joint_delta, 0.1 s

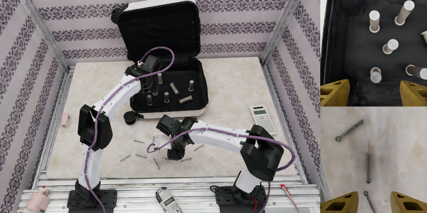R joints 54 92 61 -48 -4 -28, 171 -38 75, 5 19 -98, 99 -12 3, 32. L joints -30 122 116 -58 -16 -32, 455 69 161, 50 3 -87, 5 -100 0, 51. Camera -174 -15 977, 54 3 -84, -2 -100 -4

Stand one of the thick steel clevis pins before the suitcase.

R505509498492488497499 L500500500500500500499
